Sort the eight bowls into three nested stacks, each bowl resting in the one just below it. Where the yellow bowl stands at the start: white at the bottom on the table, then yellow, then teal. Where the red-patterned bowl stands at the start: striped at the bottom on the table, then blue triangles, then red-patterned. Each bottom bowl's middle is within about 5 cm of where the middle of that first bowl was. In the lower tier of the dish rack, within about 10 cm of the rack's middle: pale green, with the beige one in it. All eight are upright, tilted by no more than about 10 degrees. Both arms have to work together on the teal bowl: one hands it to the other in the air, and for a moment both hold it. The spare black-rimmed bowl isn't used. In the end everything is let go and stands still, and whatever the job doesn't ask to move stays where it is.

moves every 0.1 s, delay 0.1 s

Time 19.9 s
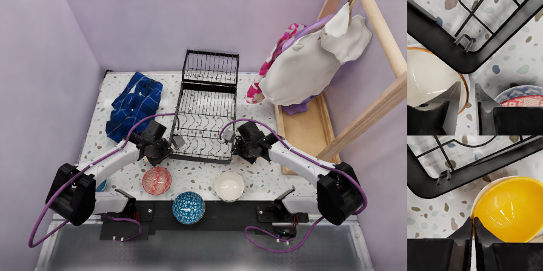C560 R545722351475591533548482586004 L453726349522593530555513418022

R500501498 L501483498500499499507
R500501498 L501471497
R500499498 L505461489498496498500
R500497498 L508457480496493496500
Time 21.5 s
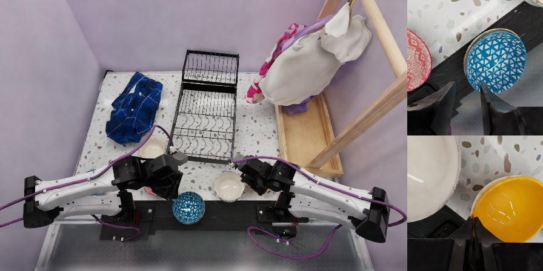C560 R552720319484593532565486575004 L474706307541589518582473449034

R499506509506505501497 L492505500498493502500
R498505509506504501497 L492505500499495502500
R499504507505503501497 L492504500499496502500
R499504505503502500497 L494502500
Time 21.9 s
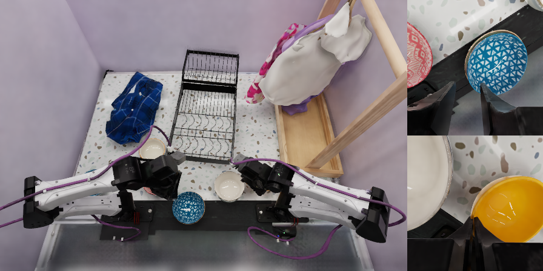C560 R553722320485592535567483572004 L473707307539590519584473454034

R500503503 L497501500
R500503502
R500502502
R499502502
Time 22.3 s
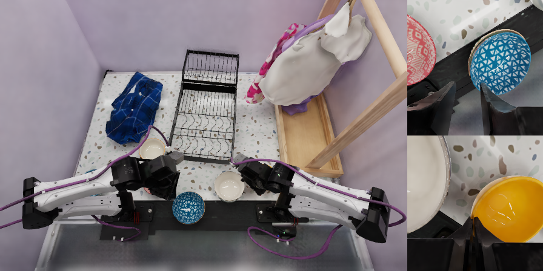C560 R552722320485592537568483572004 L472707307538590520586473456034

R500502501
hold
hold
hold
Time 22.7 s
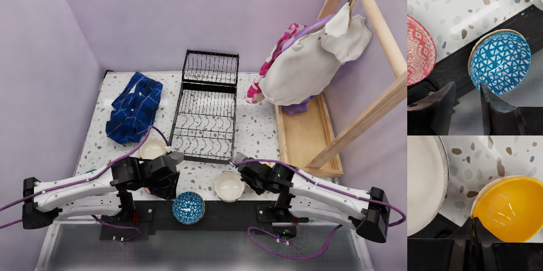C560 R552722321485591538568482571004 L472707307538590520586473456034

hold
L505512497496501501500
L510524495493501503500
L513529494493501502500
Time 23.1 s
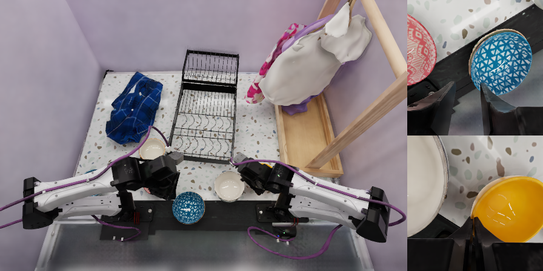C560 R552722321485591539569482570004 L471708307537591519586474456034

L517526494495501499500
L518514497498500495500
L518503498499500492500
L516498499500500493500
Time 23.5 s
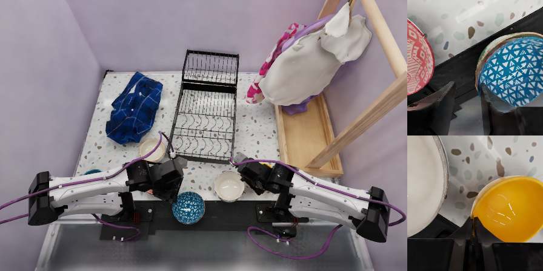C560 R552722321485591539569482570004 L472718305531594514588478458034

L512497498499500494500
L510497497499500496500
L508498497499501496500
L508497497499501496500
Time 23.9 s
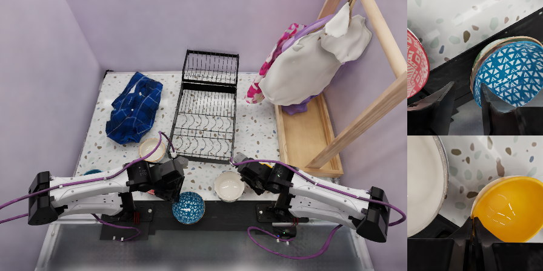C560 R552722321485591539569482570004 L473718306533593515588476458034

L507497498499501497500
L505498499
L503499499
hold
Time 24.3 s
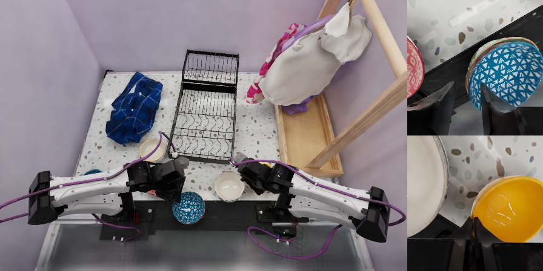C560 R552722321485591539569482570004 L475717305535592515587474458034

hold
hold
hold
L500499500500500500465
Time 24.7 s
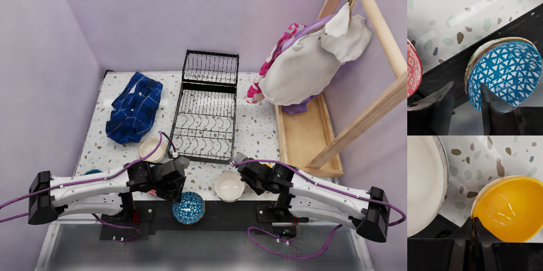C560 R552722321485591539569482570004 L475717305536592514587473458034

L500499500500500500465
L500499500500500500477
hold
hold
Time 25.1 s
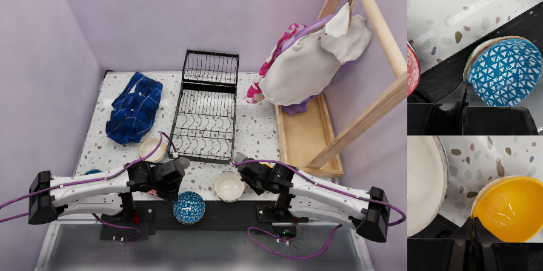C560 R552722321485591539569482570004 L476717305536592513586472458002

hold
R501500500500500500519
R501500500500500500519
R500498500500500500524
R494492505503500502510
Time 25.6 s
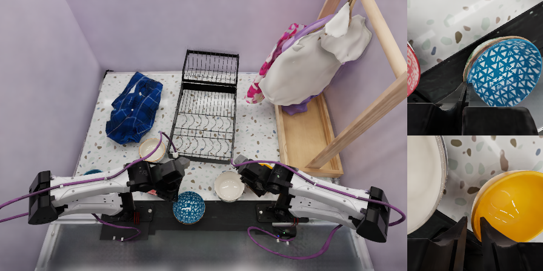C560 R554724319487593535568482571021 L476717305536592513586472458002

R490475506504500504507 L499497501
R488459506504500504500 L499495501
R484441506506497505500 L499480501
R482432505507495505500 L499464501501499500499
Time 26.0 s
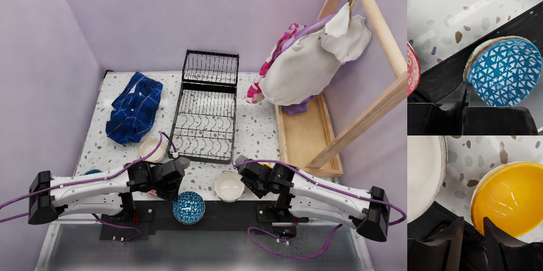C560 R554720318488593535568483571029 L475717305535593513587473458002

R476442497508494503500 L499449504501497499499
R472456491508494501500 L498442506500495498499
R454475481509493501500 L483450519499491499499
R439486476511494503500 L469460531498489500499
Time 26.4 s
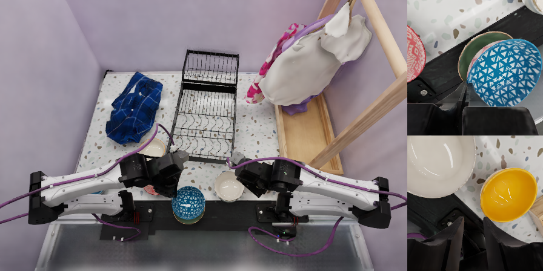C560 R547705314482592535560482578029 L476703307536592516587473459002

R424492473513494507500 L453473548498486501499
R413494472514494511500 L445479553498488500499
R405494472513494516500 L444481555499491498499
R401492470512492519500 L447482555499495497499
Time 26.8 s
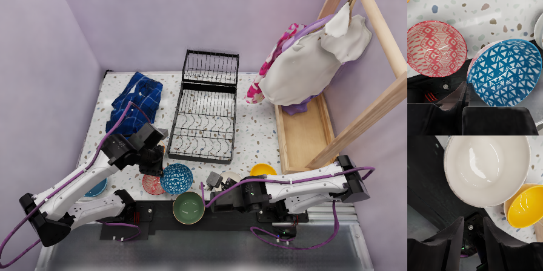C560 R531708303486591539546471584029 L460695324528593524596476485002

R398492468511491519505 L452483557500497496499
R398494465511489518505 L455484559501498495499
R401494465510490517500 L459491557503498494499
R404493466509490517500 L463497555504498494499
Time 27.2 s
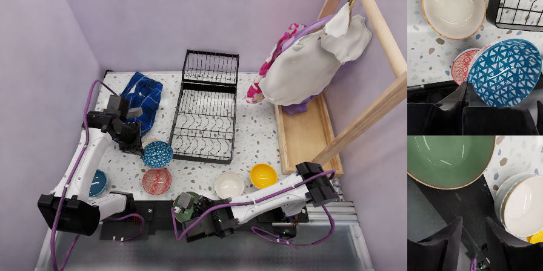C560 R506712291476586544538467586033 L441693343521594525597477503002

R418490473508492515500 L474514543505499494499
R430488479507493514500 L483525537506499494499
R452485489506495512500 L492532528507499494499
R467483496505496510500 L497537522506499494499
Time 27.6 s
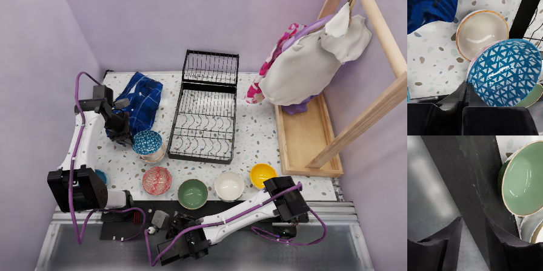C560 R487715282467583545534466588033 L430698355520595525597476510002

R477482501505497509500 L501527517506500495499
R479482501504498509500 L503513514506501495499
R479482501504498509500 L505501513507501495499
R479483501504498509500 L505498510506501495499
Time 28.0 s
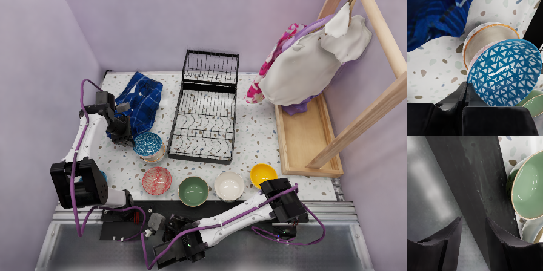C560 R485715281466582546533465588033 L429706358520594526596476512002

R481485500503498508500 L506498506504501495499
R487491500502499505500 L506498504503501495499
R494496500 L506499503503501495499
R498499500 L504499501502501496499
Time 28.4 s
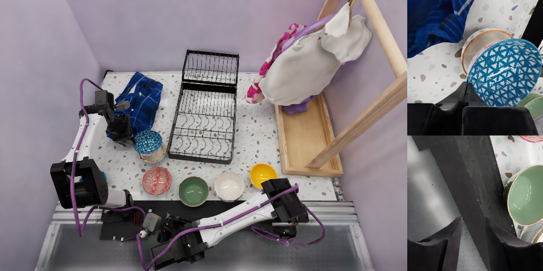C560 R480711281459578547534465587033 L429706359522593529596474511002

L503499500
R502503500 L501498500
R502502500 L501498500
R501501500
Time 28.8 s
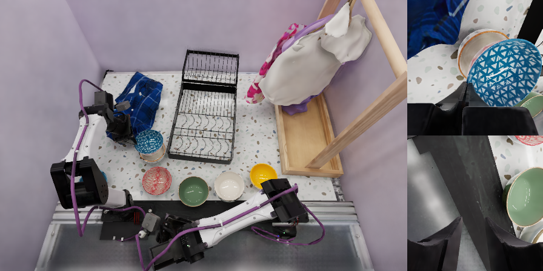C560 R479710282459578548534465587033 L430706360525592530595471511002

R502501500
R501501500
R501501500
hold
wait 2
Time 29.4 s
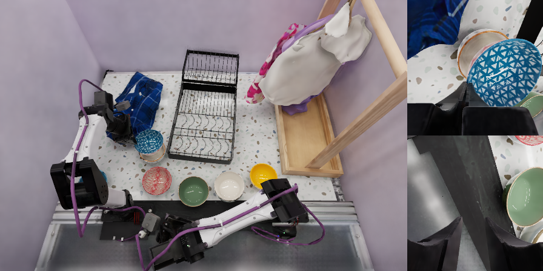C560 R479710282459578548534465587033 L430706360525592530595471510002

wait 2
R504500514 L500515498
R507499529498500500500 L501530496
R510500541 L501538496
R511496550496500502500 L500536500
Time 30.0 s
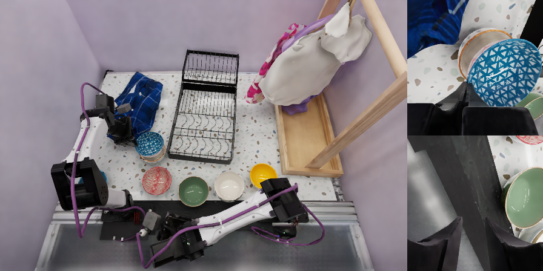C560 R481713285462579548534463587033 L431711358525592529595471511002

R506497539496498505500 L498521507503500501499
R502506527495497506500 L497513510503500501499
R500516514496496505500 L498508507
R498522508497496504500 L499507504
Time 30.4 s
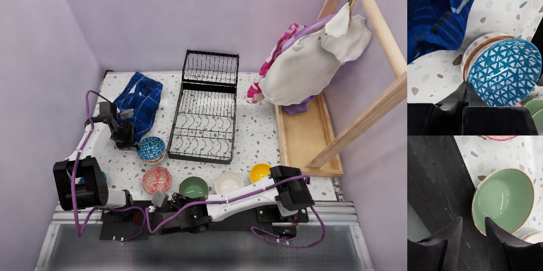C560 R485715299463580547536465587033 L431717358525592531595471510002

R495514504498497505500 L500507502
R494506503498498506500 L499507501
R493500502498499505500 L499507501
R496499501498499504500 L499507501
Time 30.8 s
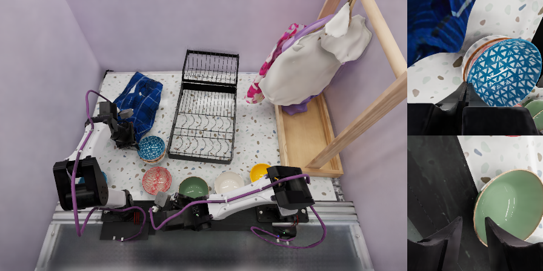C560 R485721300462580545533466588033 L431717358525592531595471510002

R497498501499499503500 L500506501
R498498502499500503500 L499504501
R500498502 L499501501
R500498502
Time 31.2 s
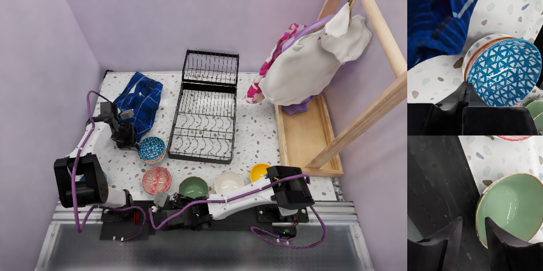C560 R484721300460580545534467588033 L431719358525592530595471510002

R501498502
R500496501
R499494500
R498494500
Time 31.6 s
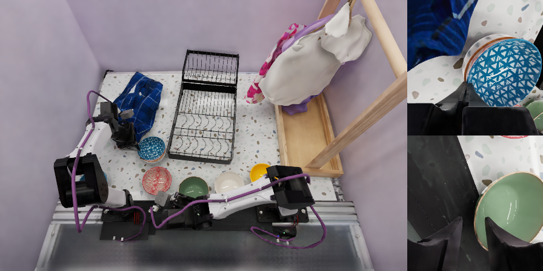C560 R485722300460580545534468588033 L431719358525592530595471510002

R499497500
hold
hold
hold
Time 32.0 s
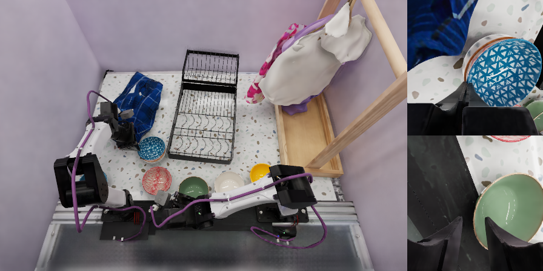C560 R484720300458579544534469589033 L431719358525592530595471510002

R501501500500500499466 L499500500500500500521
R501501500500500499466 L499500500500500500521
R500501500500500499477 L499499500500500500526
L499498499500500500510
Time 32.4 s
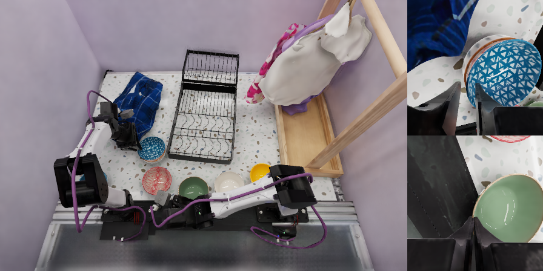C560 R484720300458579544534469589003 L431719359525592530595471510022

L497489497500500500507
L495480495
R500499500 L497474485500504501500
R501497500 L501470475501508501500
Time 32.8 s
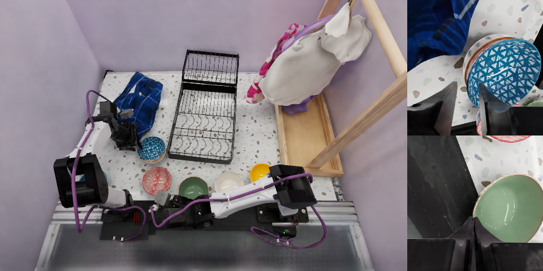C560 R484720300458579544534469589003 L430717359525592530595471510030

R500482500 L510476458503518501500
R500466500 L517482446504527501500
R500441500 L523493439504533501505
R497418501 L527503433501536500505
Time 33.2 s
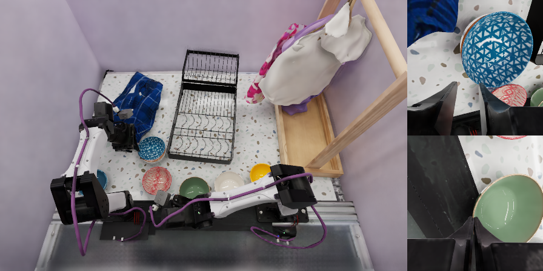C560 R485718300461581543533469589003 L431710351526590534596474495031

R499406503502500503497 L526507439499532499500
R504404505503500502497 L522506447499527499500
R513426516503500500497 L515504463498517498500
R518448526504500497497 L509503475497510498500
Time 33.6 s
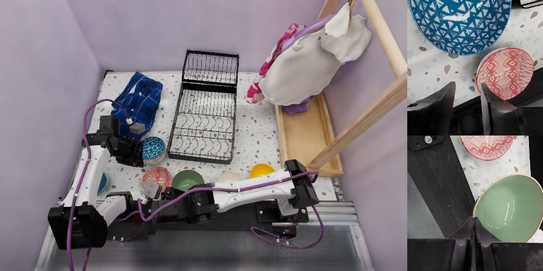C560 R480693299456580541534472590003 L437711337533590529591477466035

R523475548504500495497 L505503484496505498500
R522487565504499496497 L505504487495503498500
R519495577503498499497 L505504488495503498500
R516501583504496501497 L504503488495502498500
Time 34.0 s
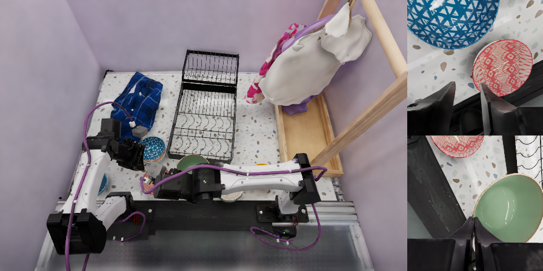C560 R486687313462582543536470588003 L438710335534590528589478461035

R509505582504494503497 L504503489496502498500
R502507581504492505497 L503502492497501498500
R499507581504491506497 L502501496
R497506583505490506497
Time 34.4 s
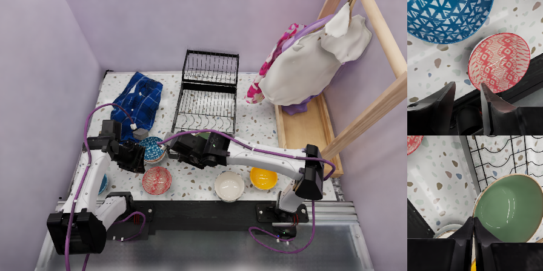C560 R495692340467584543538470588003 L439711332536590523588475461035

R495507584506490506497
R493512586506490504497
R493515587505490504498
R492510589506491505497
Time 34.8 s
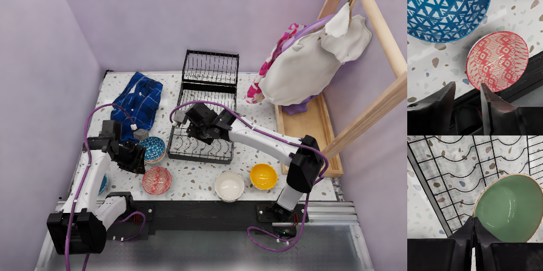C560 R501698365466585541536472589003 L439711332537590523588474461035

R490502590508491507497
R489498590509491507497
R488495576509492507497
R488495564509492506498
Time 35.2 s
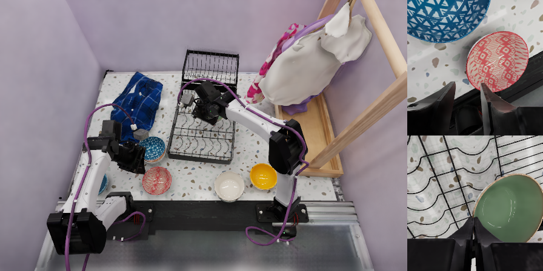C560 R504705390465585539535473590003 L439711332537590523588474461035

R488492539508493505498
R485488523507494505498
R484485513507495505498
R484484511507496505498
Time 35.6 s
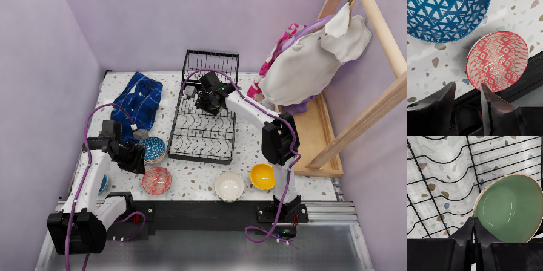C560 R506707400463584540533472590003 L439711332537590523588474461035

R485485511507497504498
R485485512507497504498
R486486511506497504498
R488491508505498503498
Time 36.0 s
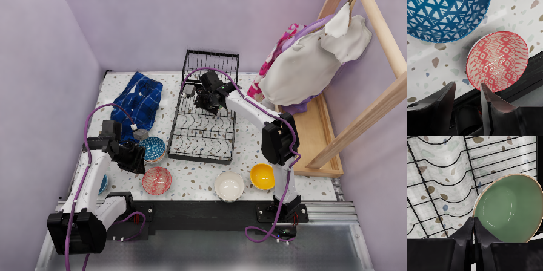C560 R504705402461583541532470590003 L439711332537590523588474461035

R492497503503499502498
R496501500
R499503500
R502504500
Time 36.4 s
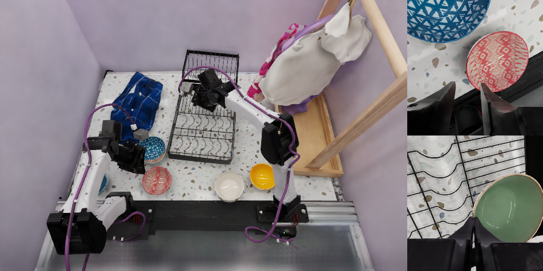C560 R501703404458579544531467589003 L439711332537590523588474461035

R503504499
R504504499
R503503499
R503503499
R503503499
R503503499
R503503499
R502501499
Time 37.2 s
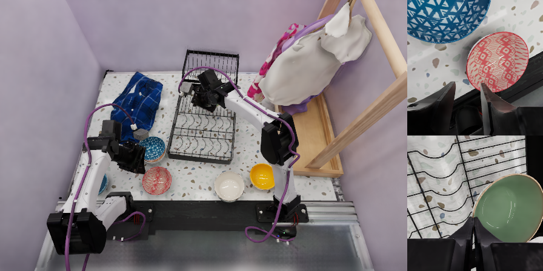C560 R501703403458580543531468589003 L439711332537590523588474461035

hold
hold
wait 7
R500511501
R500523501499500501498
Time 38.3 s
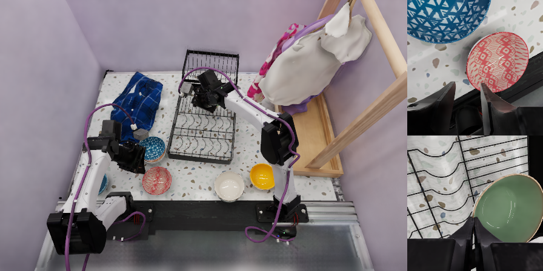C560 R501704403459580543531468590003 L439711332537590523588474461035

R499529501
R498528502
R496518505
R495512507502499502498
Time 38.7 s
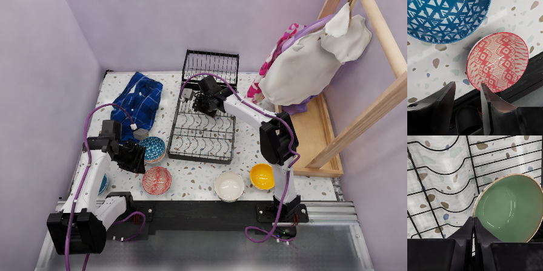C560 R502711402459581542531469590003 L439711332537590523588474461035

R496508505
R497506504
R498506503
R499506502
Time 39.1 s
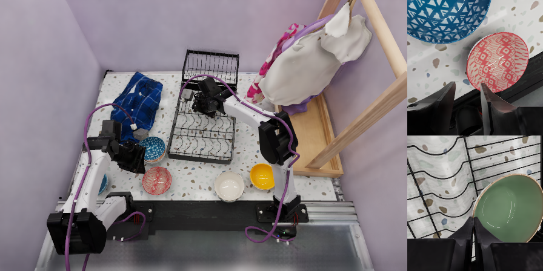C560 R501712403458580543531468589003 L439711332537590523588474461035

R499506501499500501520
R499506501499500500520
R500505500499500500525
R502506497497500499510
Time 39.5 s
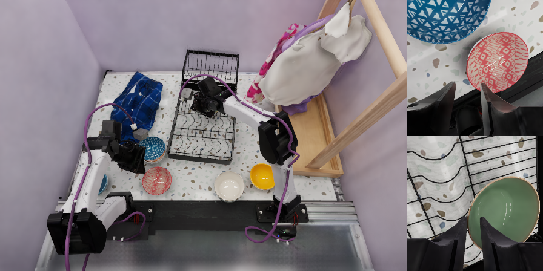C560 R500712404457578545532466589021 L439711332537590523588474461035

R503493491496500498507
R502479486496500498500
R503470472496500499500
R504462460
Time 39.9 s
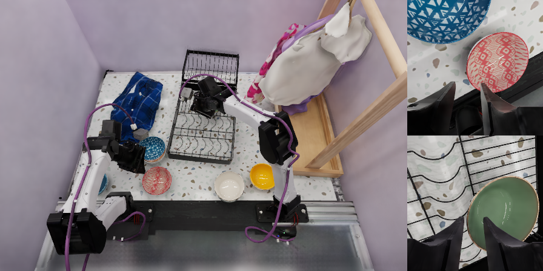C560 R500711404457579544531467589029 L439711332537590523588474461035

R510466435497501502500
R514470413497501504500
R518480401497501505500
R517485405499503506500
